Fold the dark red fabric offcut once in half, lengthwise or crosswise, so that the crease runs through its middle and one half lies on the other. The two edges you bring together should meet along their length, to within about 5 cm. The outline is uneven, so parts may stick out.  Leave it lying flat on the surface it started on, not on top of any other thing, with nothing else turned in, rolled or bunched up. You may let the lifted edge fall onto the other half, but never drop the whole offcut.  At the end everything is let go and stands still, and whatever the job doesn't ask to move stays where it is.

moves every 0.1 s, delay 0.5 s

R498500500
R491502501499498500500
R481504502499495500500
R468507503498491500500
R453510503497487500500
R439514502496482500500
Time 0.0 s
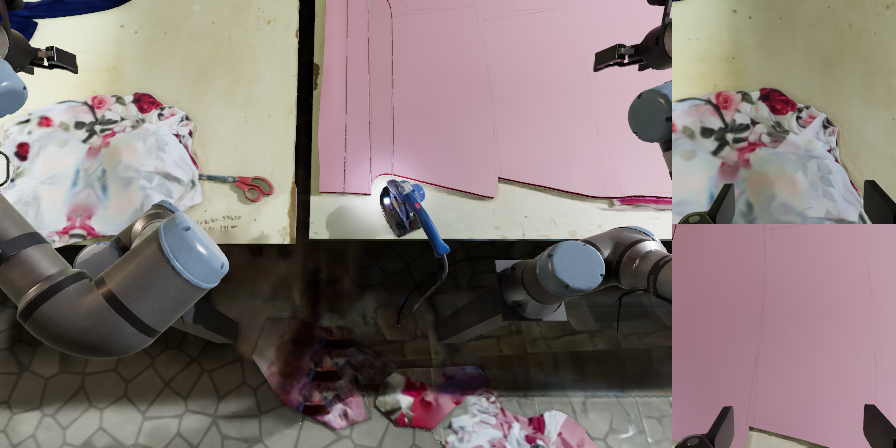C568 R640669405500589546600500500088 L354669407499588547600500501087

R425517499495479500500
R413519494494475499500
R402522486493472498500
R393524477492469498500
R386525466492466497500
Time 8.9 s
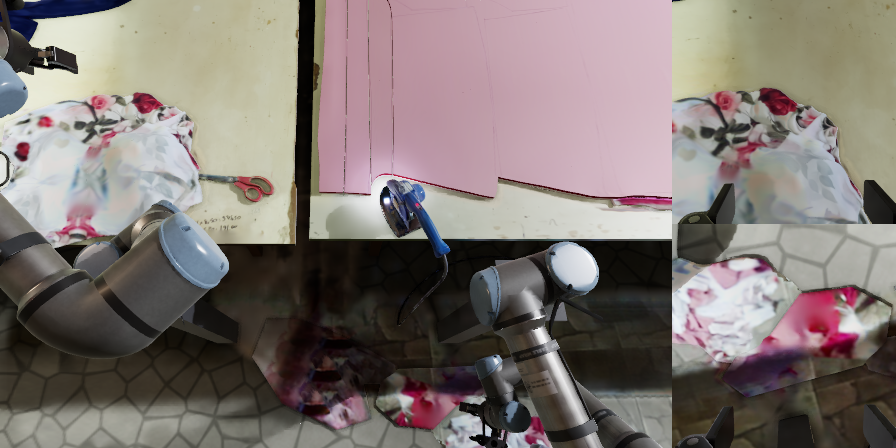C568 R612876236500600500403500523088 L354669407499588547600500501087

R521536491501505502500
R530552490501507503500
R538566489502509503500
R546579489502511504500
R553590492501512505500
R558598496501513506500
R562604501500514507500
R564609507499515507500
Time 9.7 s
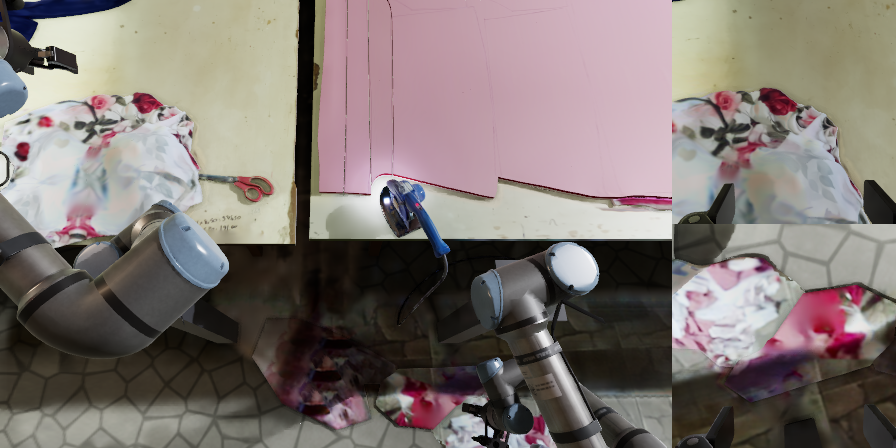C568 R617884234499600501404498526088 L354669407499588547600500501087

R564611513498516507500
R563611519497517508500
R559608525496517508500
R555604530495516508500
R549598534495516507500
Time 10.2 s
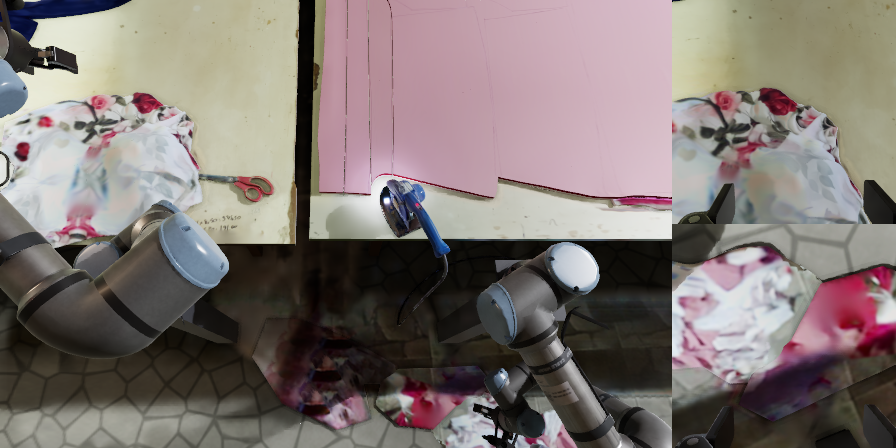C568 R632911232494600503408493538088 L354669407499588547600500501087

R543592536494515507500
R536584536493514506500
R530575535493513505500
R524565533493512505500
R518555530493511504500
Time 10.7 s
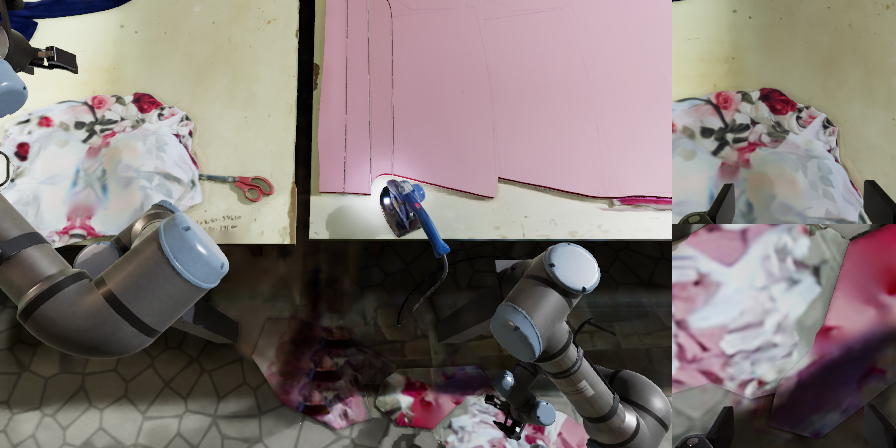C568 R651944237486599502416487553088 L354669407499588547600500501087

R514546526494509503500
R510535521495507502500
R507525515496505501500
R504516510497503501500
R503509505
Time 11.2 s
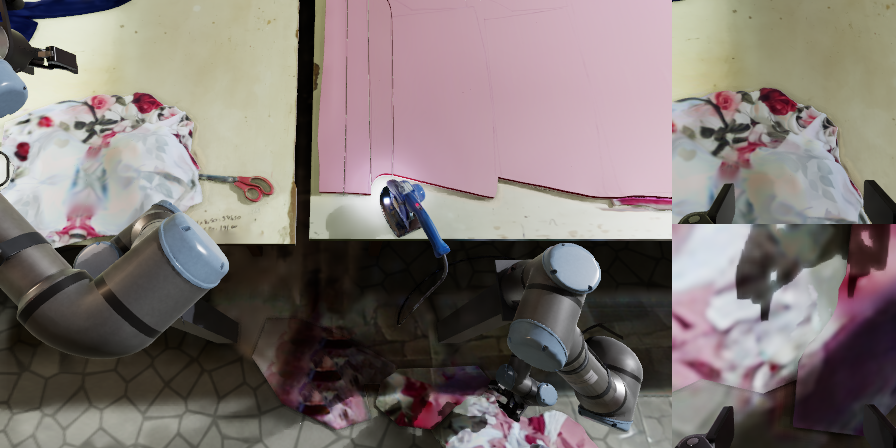C568 R662968247480598498426486566088 L354669407499588547600500501087

R502505503
R502502501
hold
hold
hold
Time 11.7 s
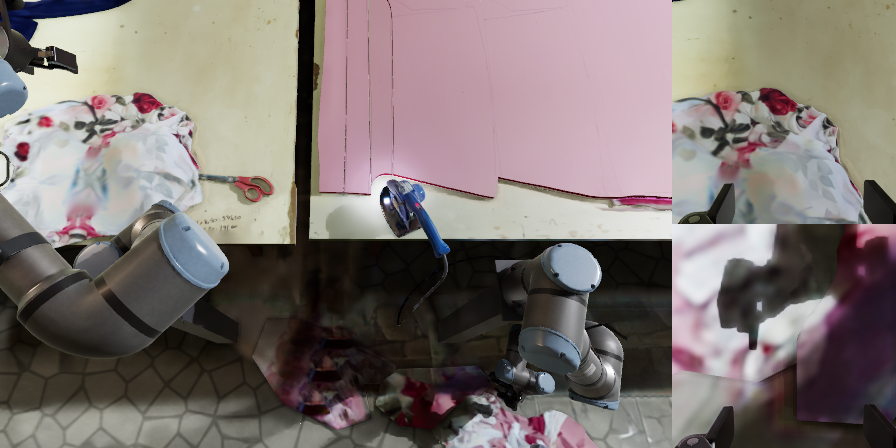C568 R664979253477597495431488571088 L354669407499588547600500501087

hold
hold
hold
R499504500500500500460
R497509500500500500460
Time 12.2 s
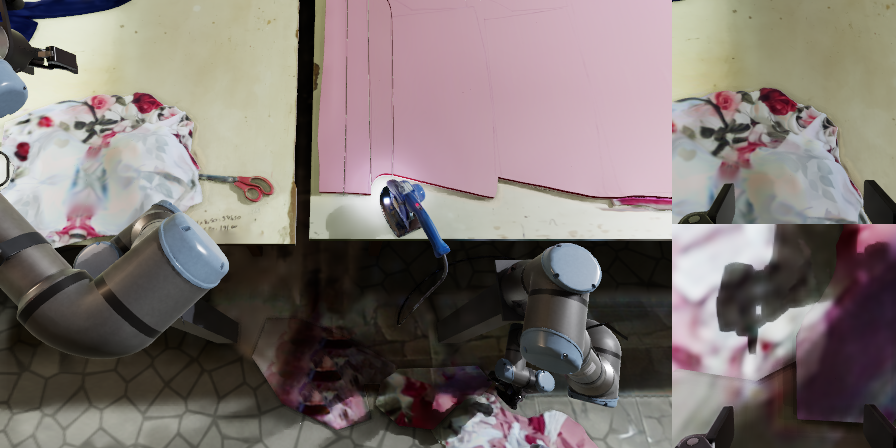C568 R665980254476597494431488572088 L354669407499588547600500501087

R496512500500500500460
R494514501
R494514501500500500464
R494514501500500500478
R494513501500500500491
R495512501500500500492
R495511500
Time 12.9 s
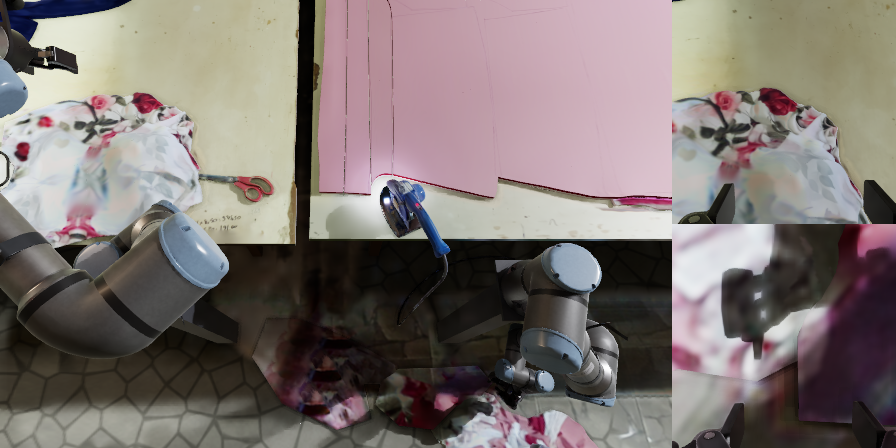C568 R665981254477597494432488572069 L354669407499588547600500501087

R496510500
R496509500
R496508500
R496507501
R497506501
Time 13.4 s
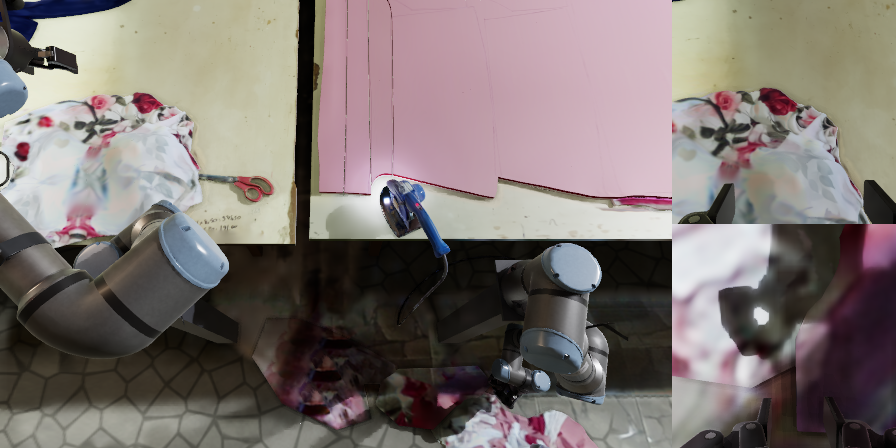C568 R663985254477597494432488572039 L354669407499588547600500501087

R497505501
R497505500
R497505500
R497504500
R497504500
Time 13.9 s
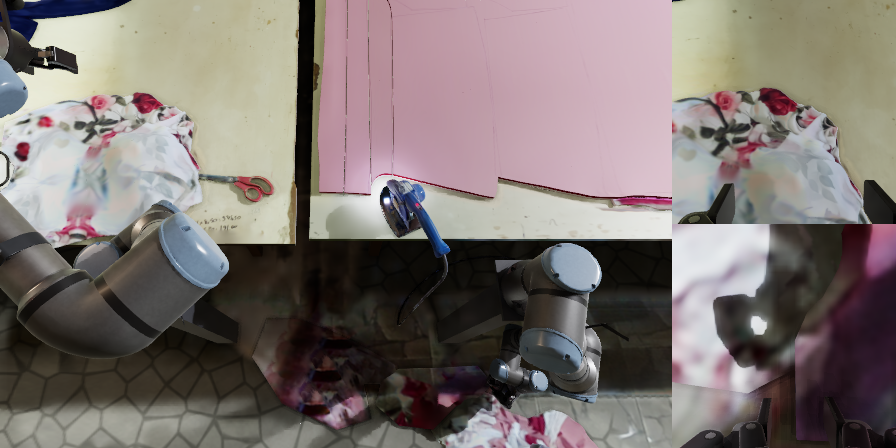C568 R662988254477597494432488572039 L354669407499588547600500501087

R498504500
R498504500
R498504500
R498504500
R499504501
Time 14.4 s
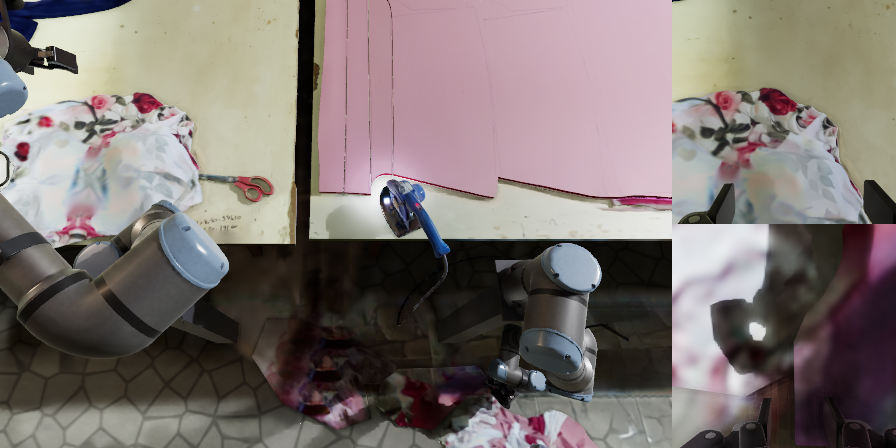C568 R662989254477597494432488572039 L354669407499588547600500501087

R499504501
R499504501
R499503500
R499502500501500500461
R499501500501500500461
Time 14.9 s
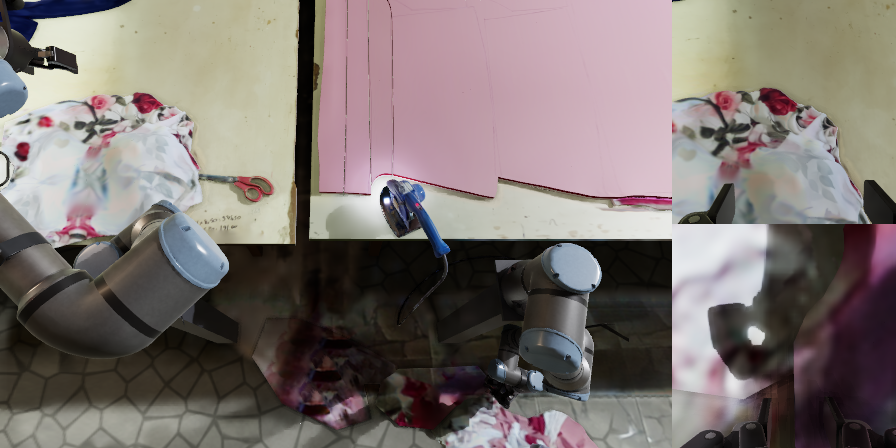C568 R662990254477597494432488572039 L354669407499588547600500501087

R499501500501500500461
hold
R499500500500500500472
R499500500500500500486
R500500500500500500491
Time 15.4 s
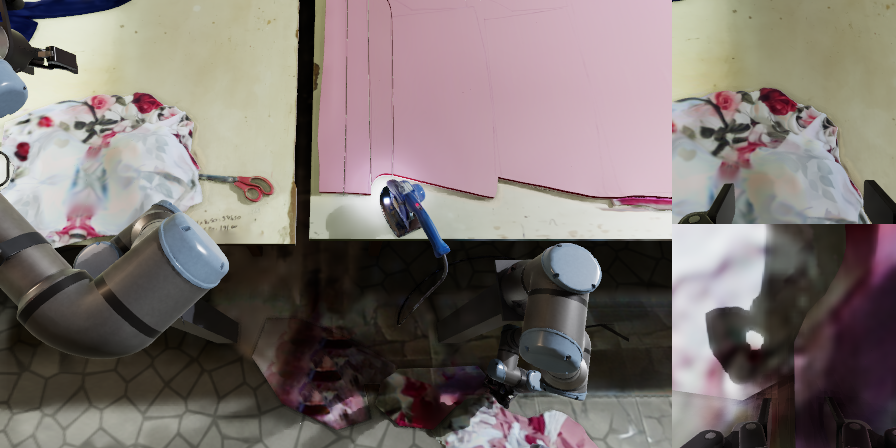C568 R662991254477597494432488572039 L354669407499588547600500501087

R500500500500500500491
R500500500500500500491
hold
hold
hold
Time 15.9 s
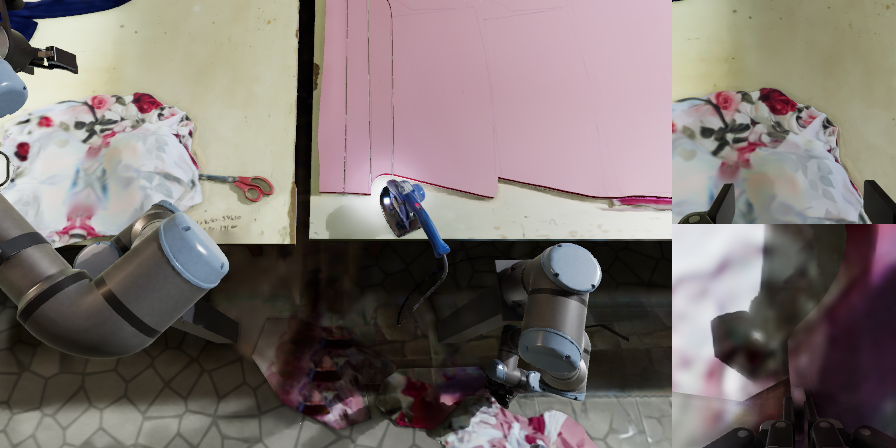C568 R661991254477597495432488572010 L354669407499588547600500501087

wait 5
R500494500502500498491
R500488500504500497491
R500482499506500496491
R503478498507500494491
R503476498508500494491
R503477498507499494491
R502477498507499494491
R500477498508499495491
R498477497508499495491
R497476497508499495491
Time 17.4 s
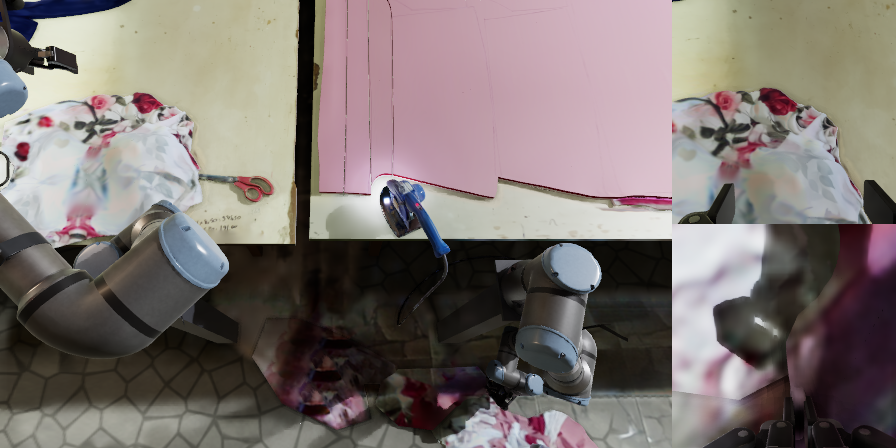C568 R661988254479598499431486571009 L354669407499588547600500501087

R497476497509498495491
R497476498508498495491
R496476498508498495491
R495476497508498494491
R494476497508498494491
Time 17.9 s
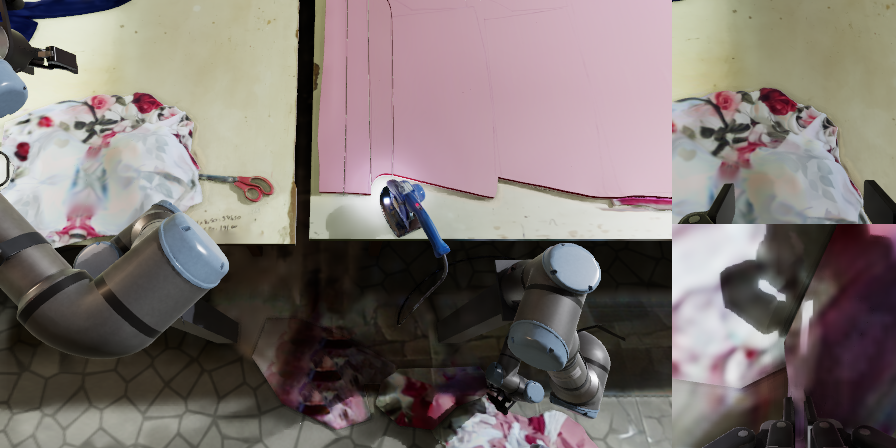C568 R660981254485599506430485570009 L354669407499588547600500501087

R493476497509498494491
R493476497509497495491
R493478497508497495491
R495483497506498496491
R497489498504499497491
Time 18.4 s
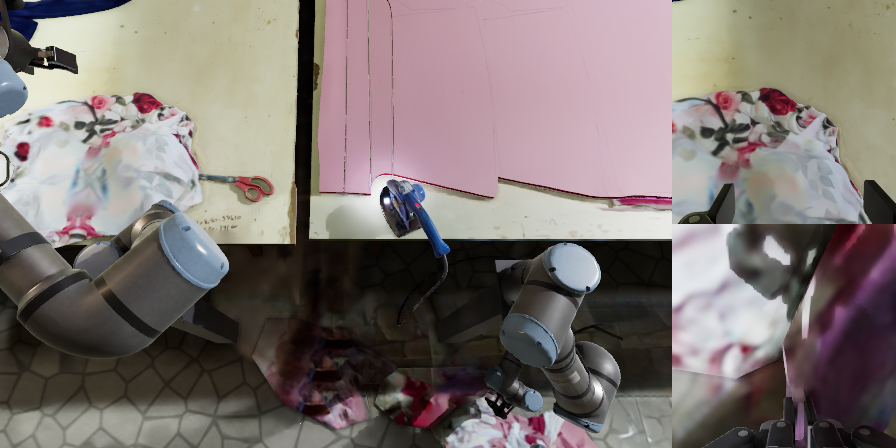C568 R658974254490598515428483567009 L354669407499588547600500501087

R499493498
R501496499
R501498499
R502499499
R502499499
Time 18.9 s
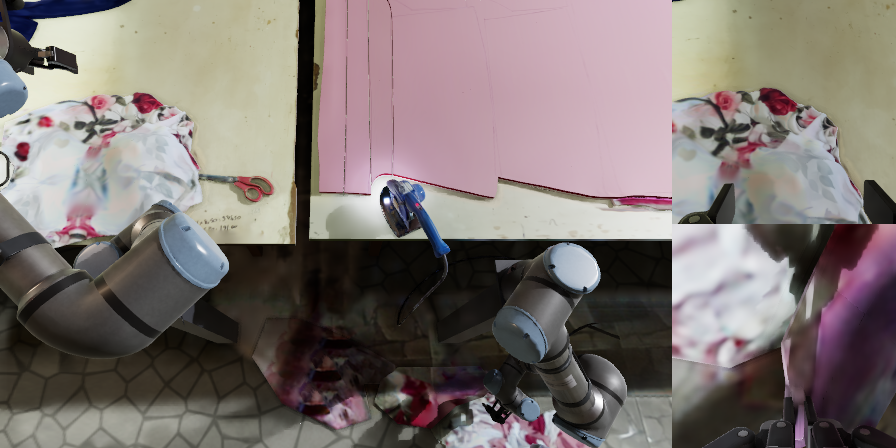C568 R656968253495597523425481563009 L354669407499588547600500501087

R502499499
hold
hold
hold
hold
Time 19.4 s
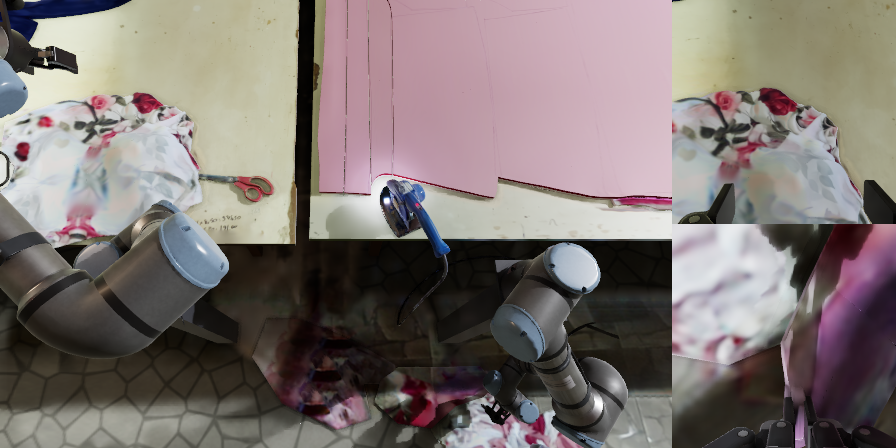C568 R656967253496597524425481563009 L354669407499588547600500501087

R496495499502499499491
R493490499504498498491
R490485498506497497491
R489482498507496496491
R488480498507496495491
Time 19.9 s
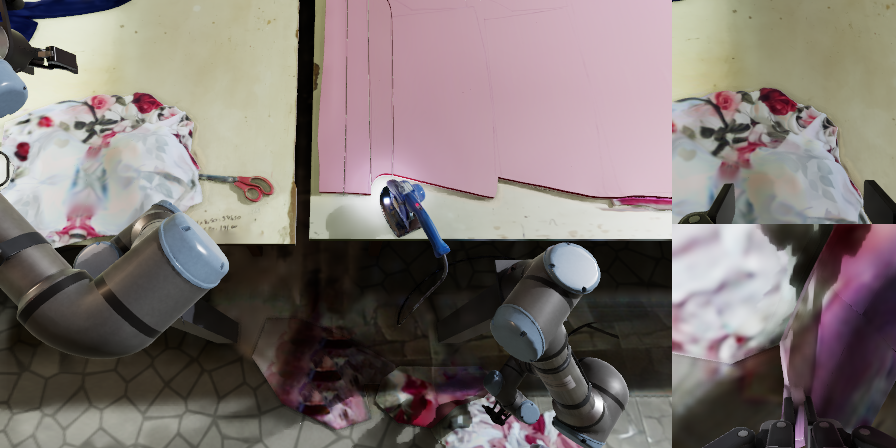C568 R656967253496597524425481563009 L354669407499588547600500501087

R488480498508496495491
R489482498507497495491
R488482498507496495491
R487482498507496495491
R486481497507495495491
R485481497507495495491
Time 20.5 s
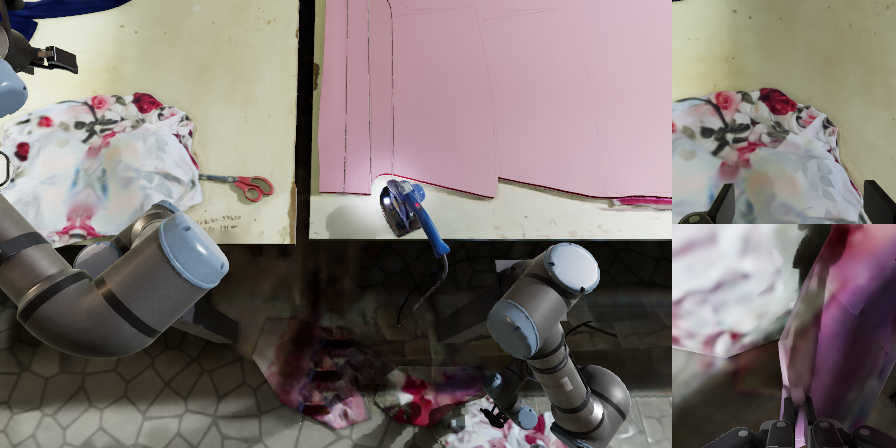C568 R654962252499596529422481560009 L354669407499588547600500501087

R485481497507495495491
R484481497507495495491
R486483498507496496491
R486484498507496495491
R485484497506495495491
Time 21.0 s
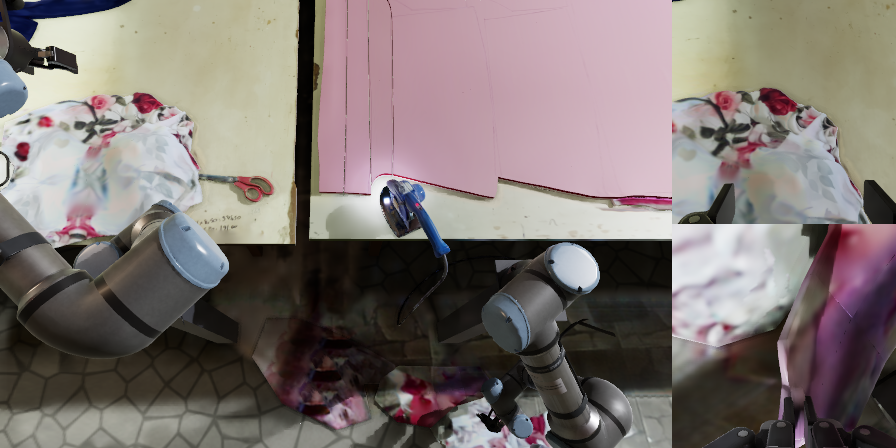C568 R650957252502593536419481555009 L354669407499588547600500501087

R484484497506495495491
R483483497506494495491
R482483497507494495491
R482483497507494494491
R484485497506495495491
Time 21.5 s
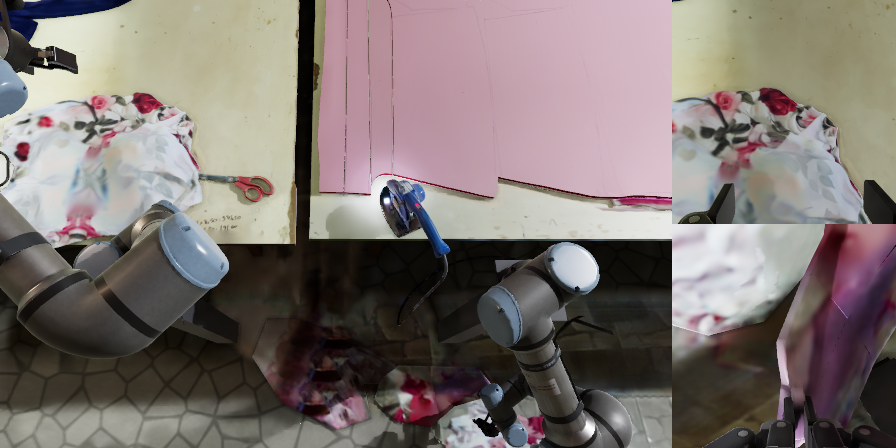C568 R646951251505590543415481549009 L354669407499588547600500501087

R483486497506495495491
R482487497505495495491
R481487497505494495491
R480487496505494494491
R480487496505493494491
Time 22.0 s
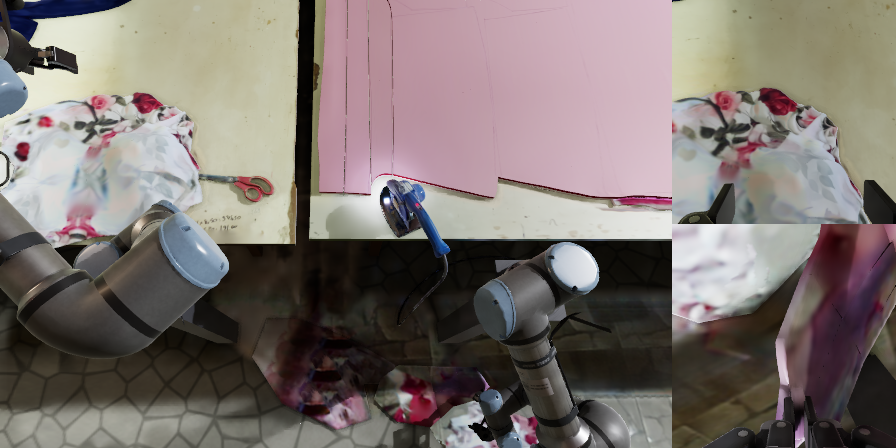C568 R641946250507587549411483543009 L354669407499588547600500501087

R479486496506493494491
R482488496505494495491
R481489496505494495491
R481490496504494495491
R480490495504493495491
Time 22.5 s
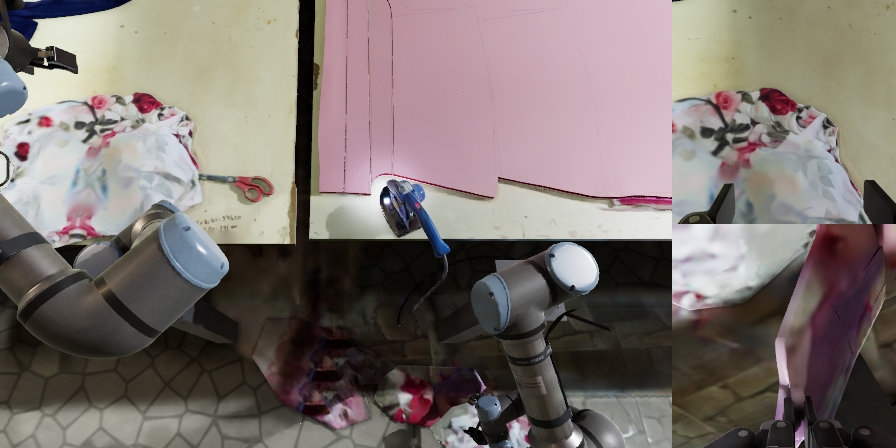C568 R636942249509583554408486537009 L354669407499588547600500501087

R479490495504493494491
R478490495504493494491
R477490495504493494491
R480492495504494495491
R480492495503493495491
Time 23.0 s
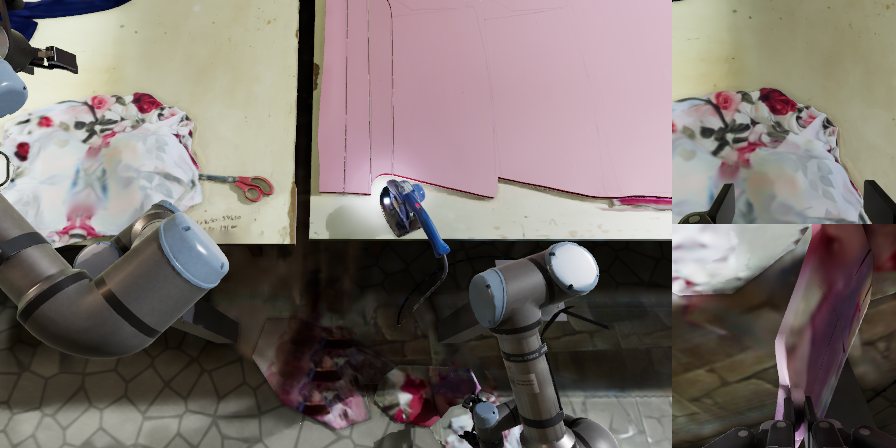C568 R630939248510580559405489530009 L354669407499588547600500501087

R480493495503493495491
R478494495503493494491
R477494494503492494491
R476494494503492494491
R476494494503492494491
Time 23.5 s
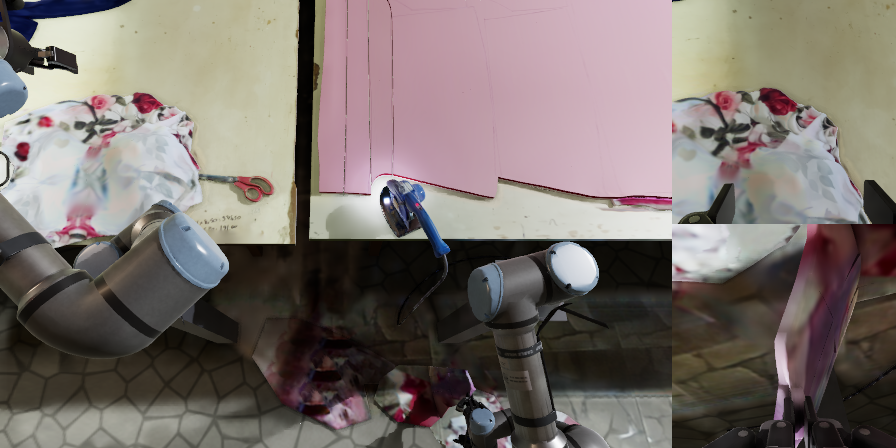C568 R623936247510577563403494523009 L354669407499588547600500501087

R479495495503493494491
R479496495502493494491
R479496495502493494491
R478497494502493494491
R477497494502493494491
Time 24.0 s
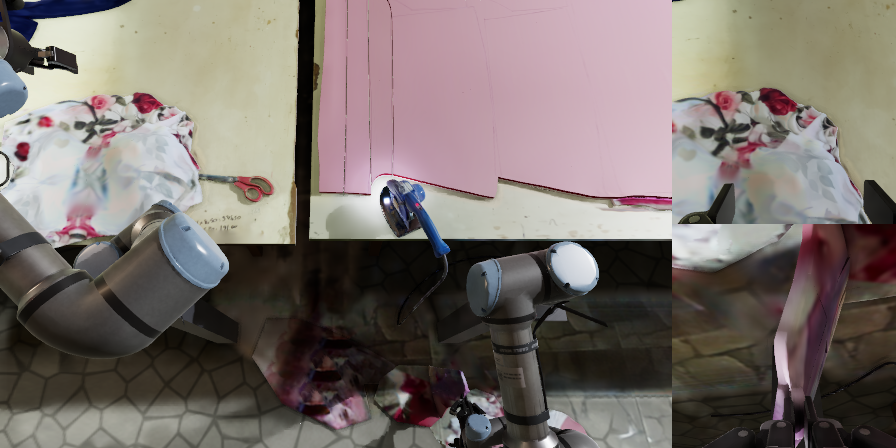C568 R617934246510574567401499515009 L354669407499588547600500501087

R476498494502492494491
R475498494502492493491
R478498495501493494491
R478499495501493494491
R478500495501493494491
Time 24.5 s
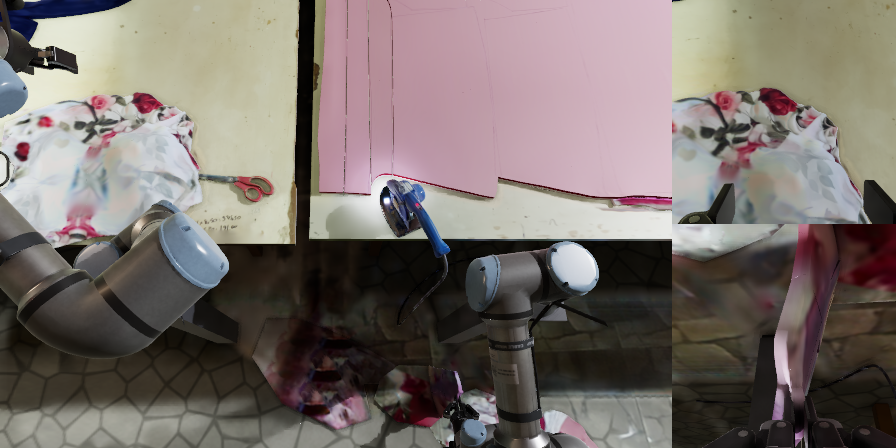C568 R611932245509572569400505508009 L354669407499588547600500501087

R477501494501493494491
R476502494501492494491
R476502495501492493491
R475503497501492493491
R478503498500493494491
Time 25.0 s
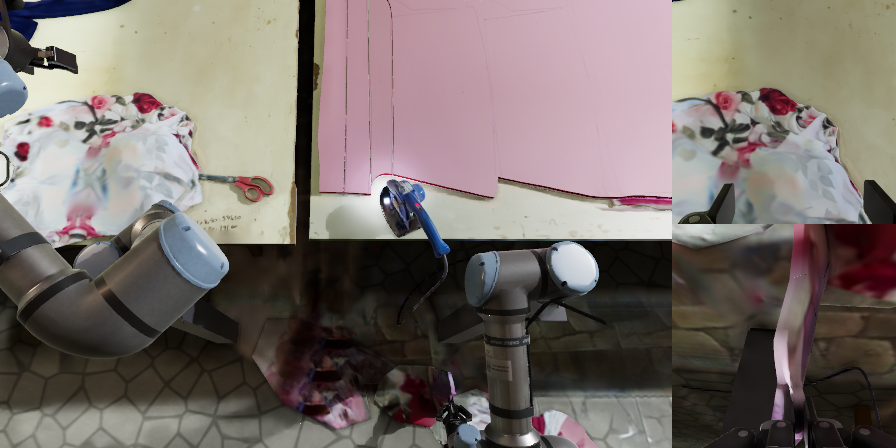C568 R604932244508570571401512500009 L354669407499588547600500501087

R478504498500493494491
R478505498500493494491
R478506498500493494491
R477506498500493493491
R476507498500492493491
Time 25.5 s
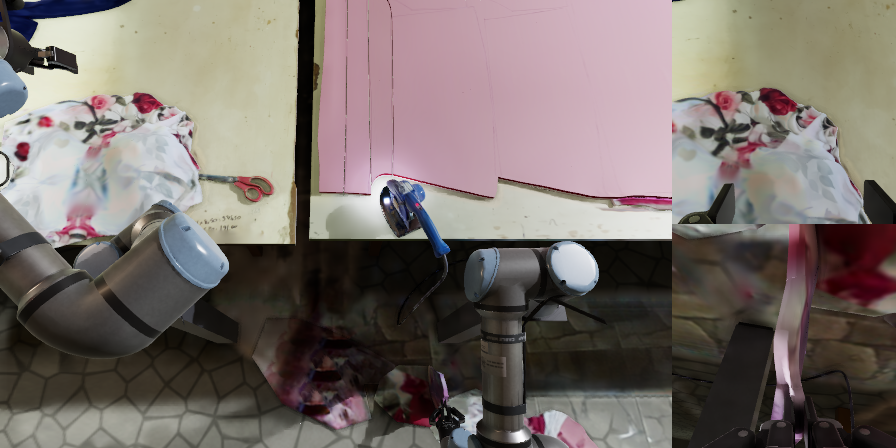C568 R597932242507569572402518492009 L354669407499588547600500501087

R476507497499492493491
R479506498499493494491
R479507498499493494491
R479508498498492495491
R478510498498492494491
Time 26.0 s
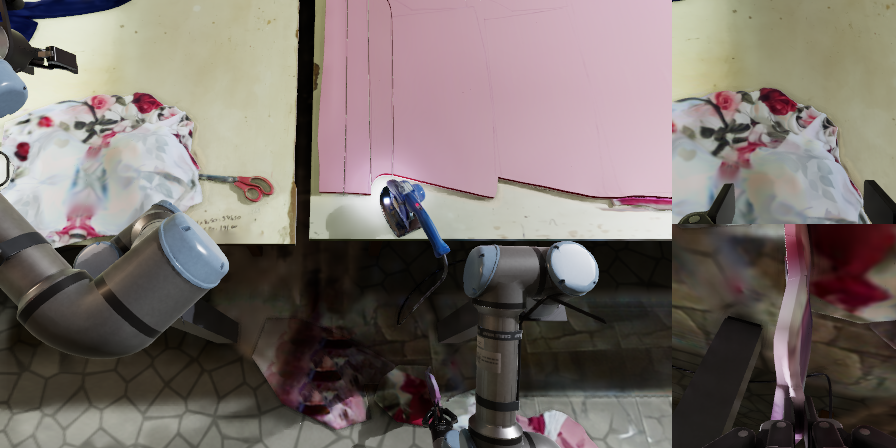C568 R590933241506569572404524485009 L354669407499588547600500501087

R478510498498491494491
R477511498497491494491
R479510498498491495491
R479511498497492494491
R479512498497492494491
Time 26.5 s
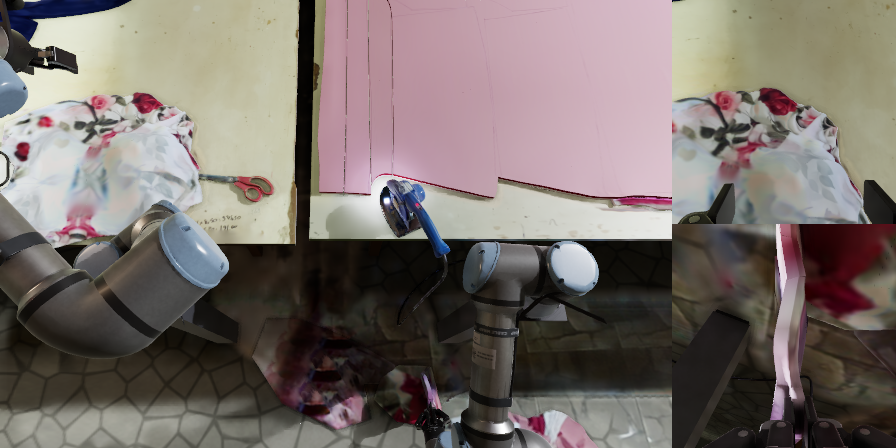C568 R584934239505570572407530477009 L354669407499588547600500501087

R479513498497493493491
R479514498497493493491
R479514498497493493491
R479514498498493493491
R482512499498494494491
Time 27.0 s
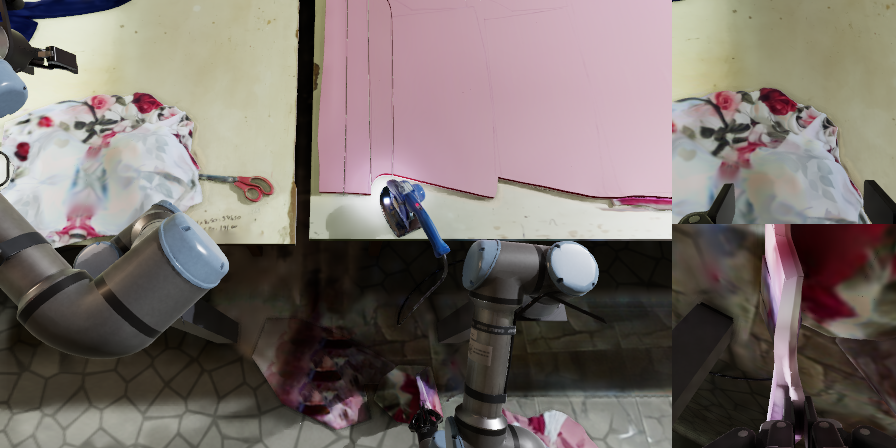C568 R577937238503571570412535468009 L354669407499588547600500501087

R482513499498494494491
R482514499497494493491
R482516499497494493491
R482517499497494492491
R482517499497494492491
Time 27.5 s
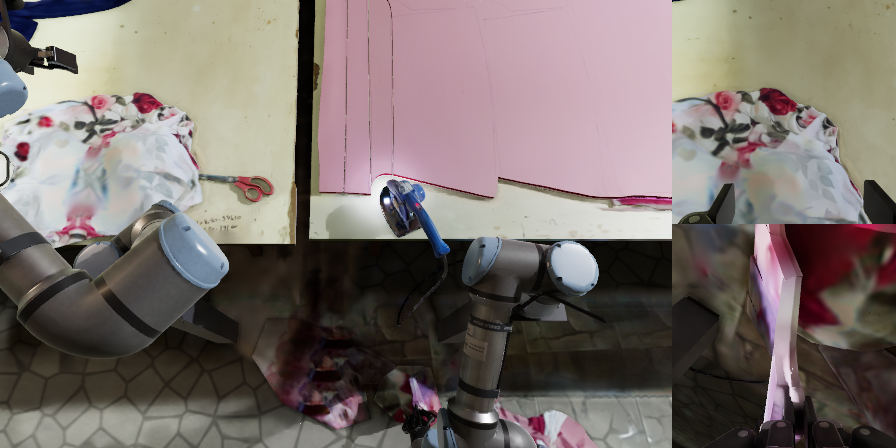C568 R571941237503574568417540461009 L354669407499588547600500501087

R481517499496494492491
R484515500497495493491
R484516500496495494491
R485517500496495493491
R485518500496495493491
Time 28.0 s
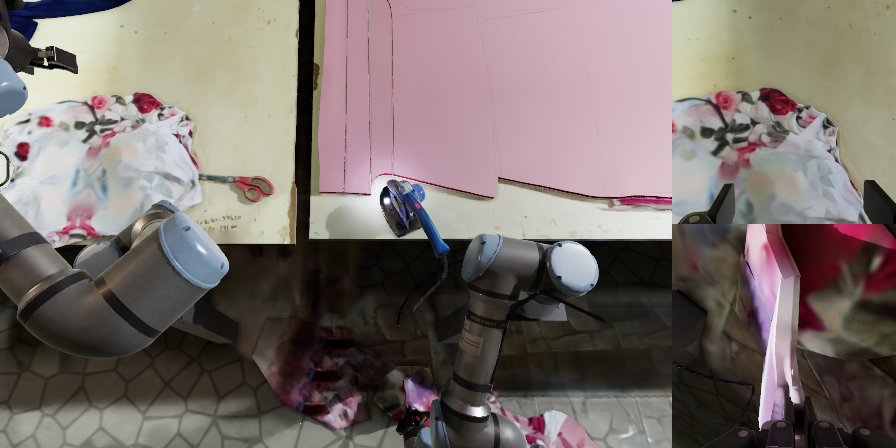C568 R566945236504575566423544454009 L354669407499588547600500501087

R484519499496495493491
R485519499496495493491
R486519500496495493491
R487518500496496493491
R490514501497497495491
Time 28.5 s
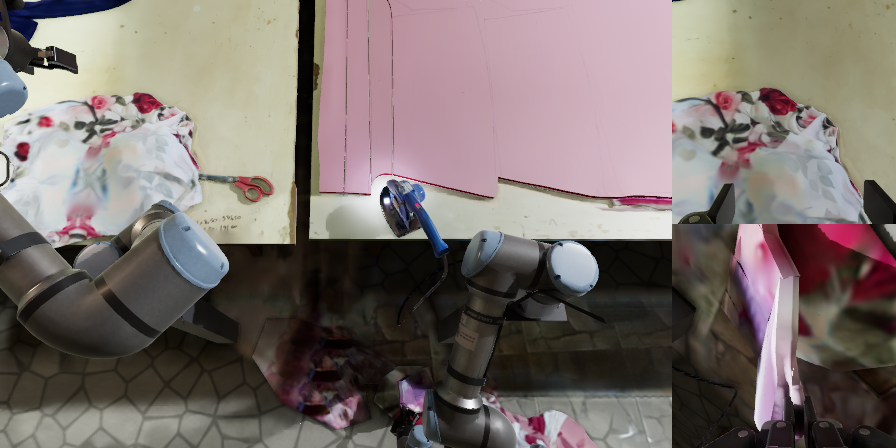C568 R561949235506578563429547448009 L354669407499588547600500501087

R492513501497497495491
R493512501497498495491
R493512501497498495491
R493512501498498496491
R494512501498498496491
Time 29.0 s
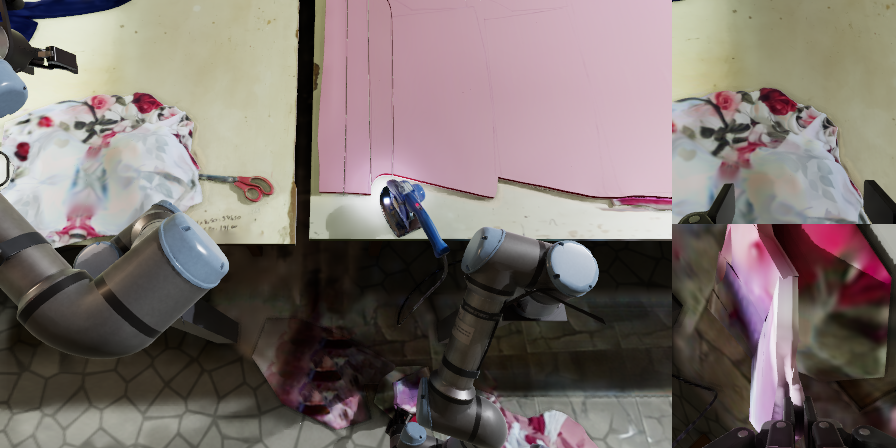C568 R556954235509580559435550443009 L354669407499588547600500501087

R495511502498498496491
R495510502498498497491
R496510502498498497491
R496509502498499497491
R497508502498499497491
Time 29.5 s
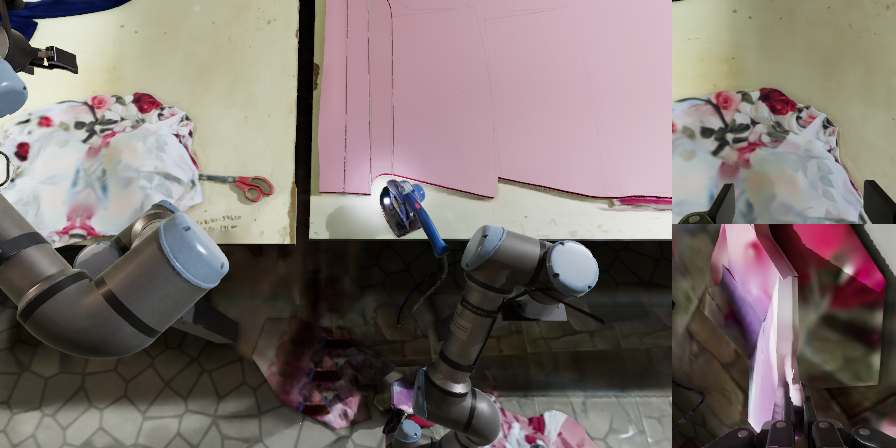C568 R554958234511581557439551439009 L354669407499588547600500501087

R497507502499499497491
R497507502
R498506502
R498506502499499498491
R498506502
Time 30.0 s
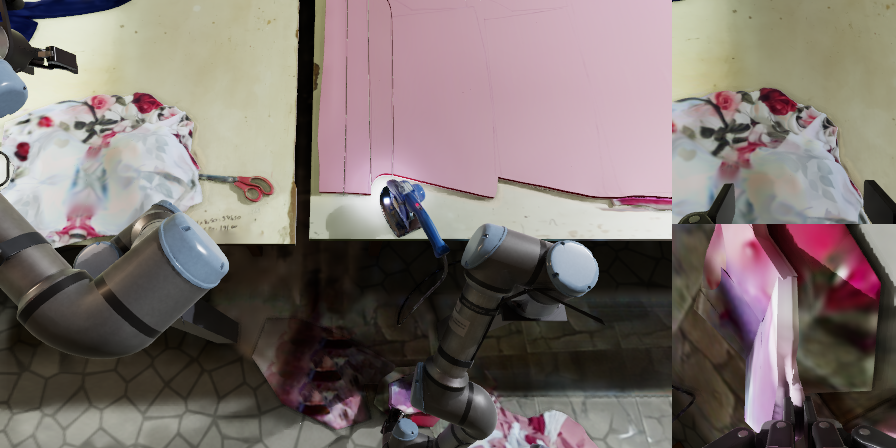C568 R552960234513582555441551437009 L354669407499588547600500501087

R498505503
R498505503
R499505503499499499491
R499505503
R499505503499499498491
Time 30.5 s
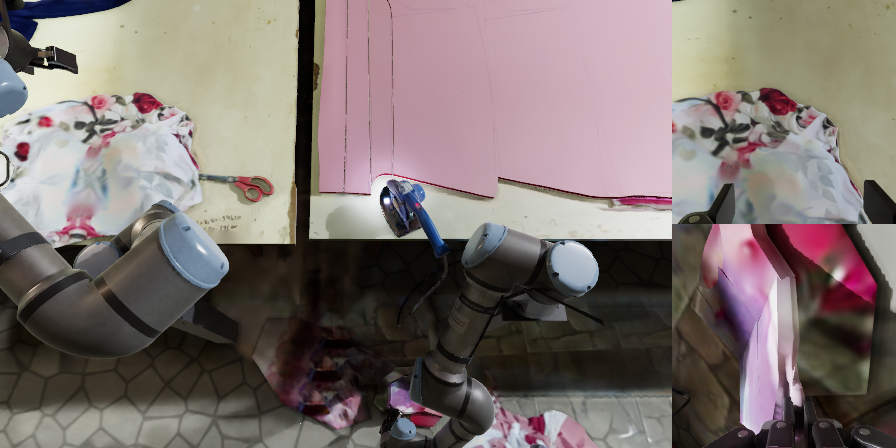C568 R551962234514583554443552436009 L354669407499588547600500501087

R498505502
R498505502
R498505502
R499504503
R500503503
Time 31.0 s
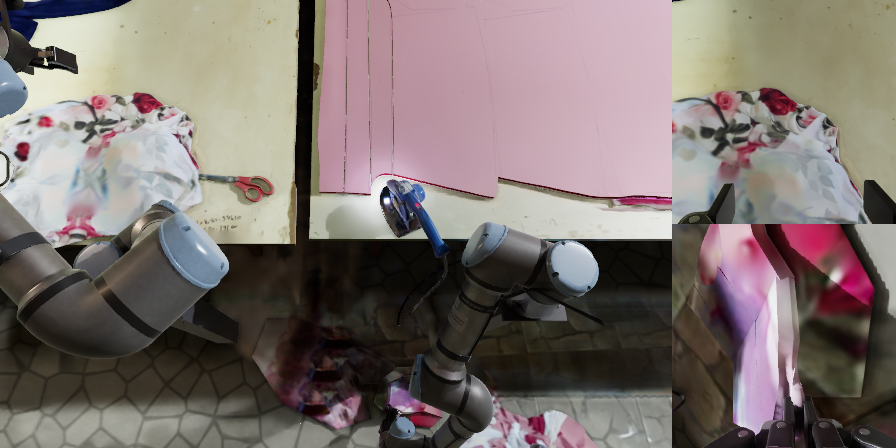C568 R551963234514583554444552435009 L354669407499588547600500501087

R500503503
R501502503
R501502503
R501502503
R501501502
